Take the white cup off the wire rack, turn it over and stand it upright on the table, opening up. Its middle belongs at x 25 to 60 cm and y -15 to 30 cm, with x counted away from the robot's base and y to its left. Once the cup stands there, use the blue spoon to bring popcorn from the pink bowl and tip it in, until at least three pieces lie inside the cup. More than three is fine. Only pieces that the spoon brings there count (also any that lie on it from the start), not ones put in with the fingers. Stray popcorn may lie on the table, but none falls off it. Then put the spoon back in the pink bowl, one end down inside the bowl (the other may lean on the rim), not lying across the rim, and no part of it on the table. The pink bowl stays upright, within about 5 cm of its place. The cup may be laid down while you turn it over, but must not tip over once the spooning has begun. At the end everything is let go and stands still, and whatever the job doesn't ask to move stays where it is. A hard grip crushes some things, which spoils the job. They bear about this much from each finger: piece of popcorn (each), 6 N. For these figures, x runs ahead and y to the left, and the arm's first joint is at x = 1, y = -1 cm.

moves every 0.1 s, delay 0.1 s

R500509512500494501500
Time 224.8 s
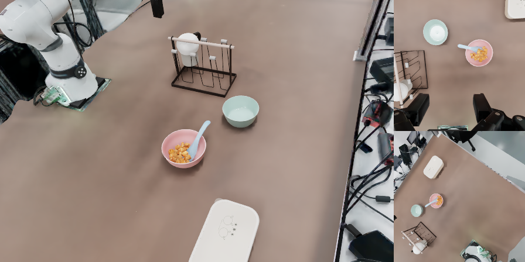C549 R477580410495600504456501410064e376519463

R500519523500489502500
R500526532499485502500
R499530536499482502500
R497530536498481502500
R494528534497481501500
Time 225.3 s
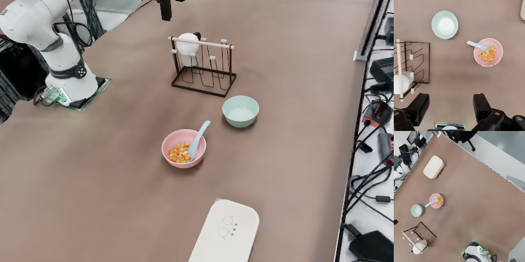C549 R478588420491599505469502405064e376519464

R493528533497481501500
R493528533497480501500
R493528532497480501500
R494528532497480501500
R494529533497480501500
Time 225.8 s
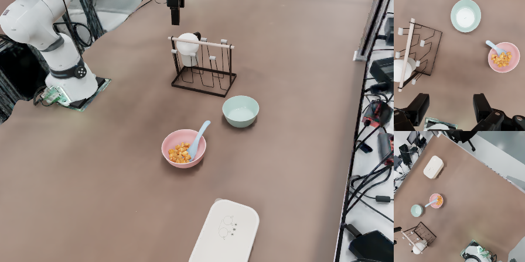C549 R478599434486599502491501400064e374518467

R494528531497481500500
R495527532497481500500
R495525533497480500500
R495523532497480500500
R496521534497480500493
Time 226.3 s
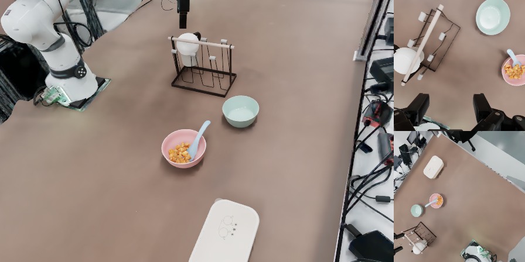C549 R478610449483598498515500401064e373518469

R496520535497480500493
R497519533497481500495
R498518534497480501495
R499518535498480501494
R500517534498481501494
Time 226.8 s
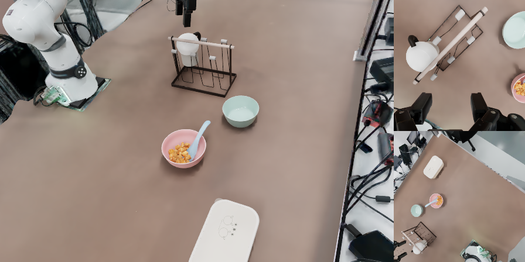C549 R476618464481598492537500407054e373518472

R502519535498480501495
R503519535498480501494
R503519533498481501495
R504514523498486500500
R504512518499488500494
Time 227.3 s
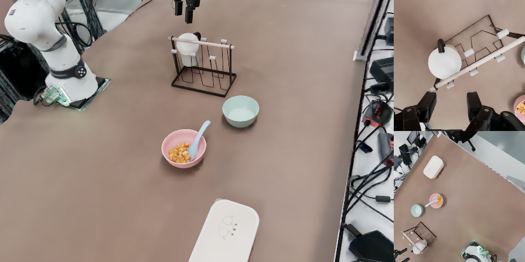C549 R475624480480597487557501418046e375518474

R505510514499489500494
R505509512499490500500
R505508512499491499500
R505507510499492499500
R505506508499493499500
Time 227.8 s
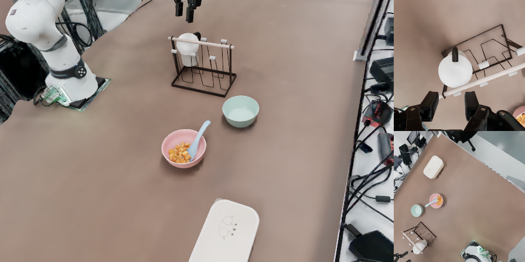C549 R475627487480597485566502425039e378519475

R505505506499493499500
R505505506499494499500
R506505506499494499500
R506504505499495499500
R506503502499496498500
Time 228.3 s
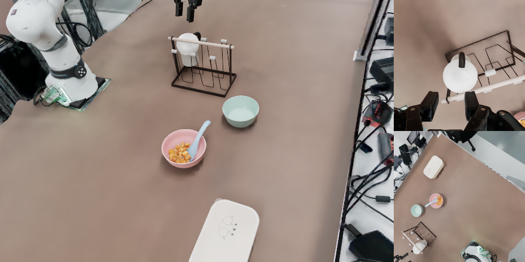C549 R475629490480597484570503428039e379519475

R506501500499497498500
R506500498499497498500
R506500498499497498500
R506500498499498498500
R506500498
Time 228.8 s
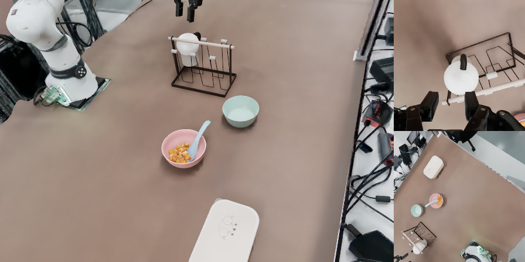C549 R475630491480597483571502430039e379519476

R504500498
R502500499
hold
hold
hold
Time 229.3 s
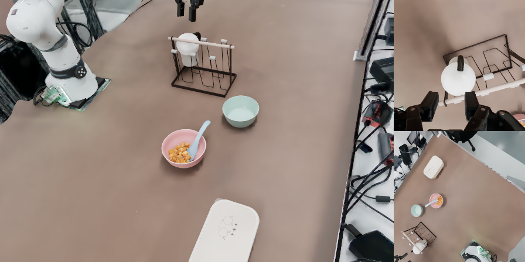C549 R476630491482597482572501431039e382520476

hold
R510510505495502506500
R520518510490505511500
R520518511491506511500
R526524515490509513500
R529526514488510515500
R526528510488510514500
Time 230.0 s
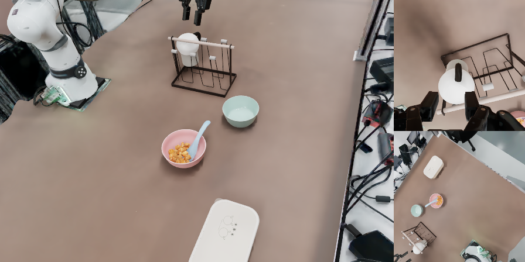C549 R481637493471592473570501429039e396525477

R523530509489510512500
R516523506492508509500
R508518501495506506500
R502512497496505503500
R498508495497504502500
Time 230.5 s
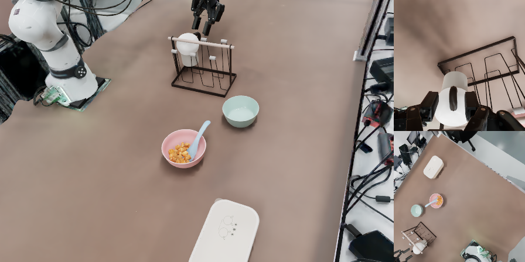C549 R486649496461586468566502425039e413535479

R497504495497504501500
R497504495497504501500
R497505495497504500500
R496506495497503500500
R495507494498503500500
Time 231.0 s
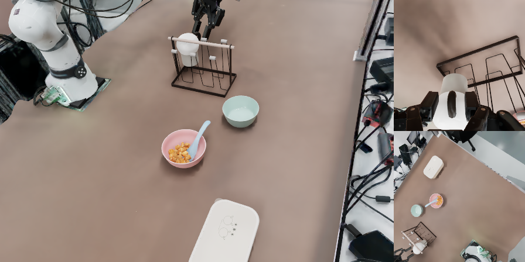C549 R486651495459585467565502424039e415537479

R495508494498503499500
R495508494498503499500
R495505495498503499500
R496502496498503499500
R497500496498503499500
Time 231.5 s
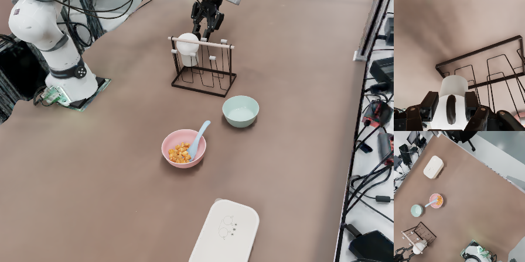C549 R485654494459585467566503425039e415537479

R498499496498503499500
R498499496498503499500
R498499497498503499500
R498499498
R499498499
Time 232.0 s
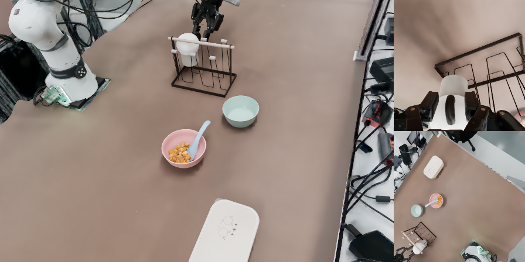C549 R484654493459585467564501423039e415537478

R499498500
R499498500
R499498500
R499498500
R499498499
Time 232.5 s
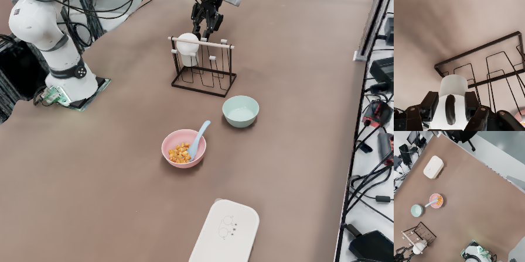C549 R484654493459585467563500422039e415537479

hold
hold
hold
hold
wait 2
R501500501501499500461
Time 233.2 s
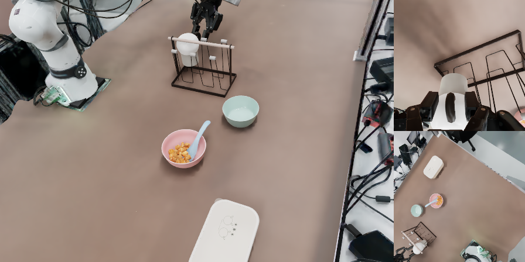C549 R484653493459585467563500422039e415537479

R501500501501499500461
R501500501501499500462
R500500500501499501470
R500500500500499501477
R500500500500499501484
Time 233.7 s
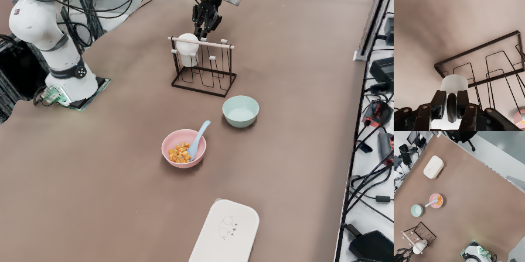C549 R484654493459585467563500422013e415537479

R500500500500499501489
R500500500500500501489
R500500500500500501489
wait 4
R500498505
R500496509
R500494512
R501491515
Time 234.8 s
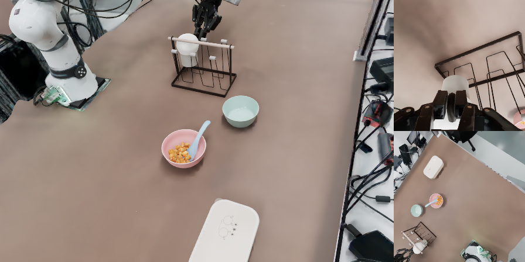C549 R484653494459585466564500423011e414537479

R502487515
R502485514
R502482511
R502480509
R501476506
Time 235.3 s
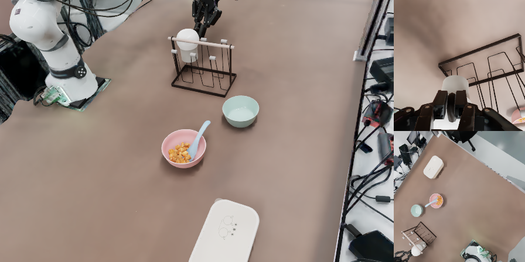C549 R484650496459584465565500424011e414536480

R500474505
R498469503
R497466502
R495459501
R495455502
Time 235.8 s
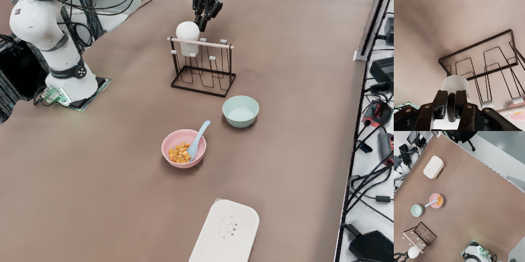C549 R486642496459584464565499424011e413535480

R495448503503502500490
R496443504503502500490
R498442502504502499490
R500442499504502498490
R507452489506502495490
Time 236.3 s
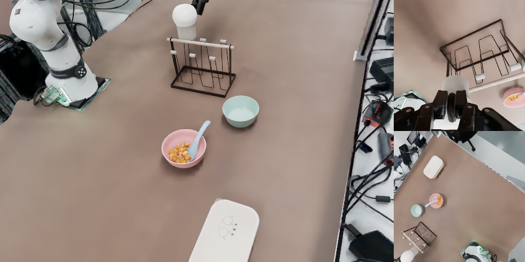C549 R486624494460585464565498424011e408532479

R513461480509503492490
R511475481508503493490
R516485476510503491490
R520493474510503489490
R523497469512503486490
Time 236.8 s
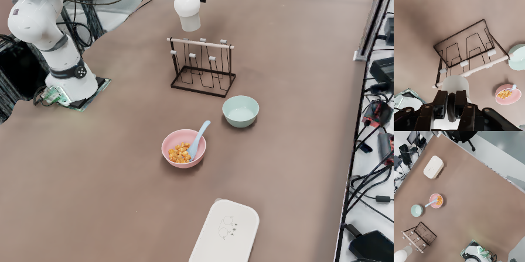C549 R491612486467590470563498422011e402528476

R514499477509503489490
R512498475510503488490
R512497474510502486490
R514497471511502485490
R511496464512503483490
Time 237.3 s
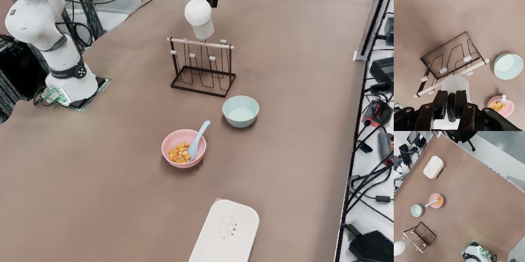C549 R499612474479596481561497421011e397525472

R508496460513503482490
R505496465512503483490
R500495464512503482490
R498495464513504481490
R497495471511503483490
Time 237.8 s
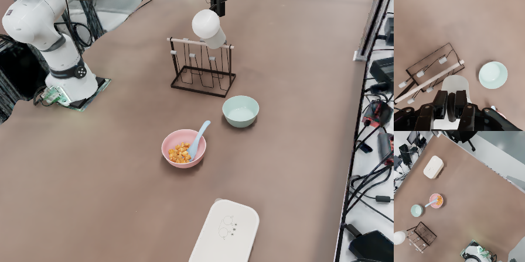C549 R504611458497600494558497419011e387521468

R492496468512503482490
R489497467512503480490
R489498474510503482490
R481504473510504483490
R477510475510504483490
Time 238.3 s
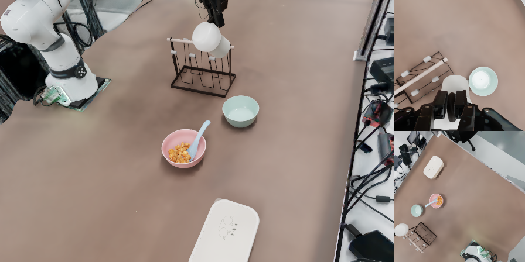C549 R503611444517598508555497417011e376519467

R479511480509503485490
R477518480507503485490
R477523482507503486490
R476527483507504486490
R474530482506504487490
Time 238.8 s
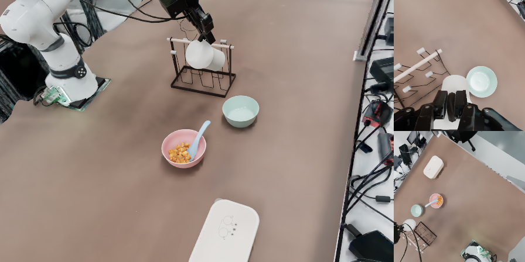C549 R494620435532593519553499415011e368518467

R473531482506504487490
R474531483505504487490
R481521488504503490490
R481519488503503490490
R481519488504503490490
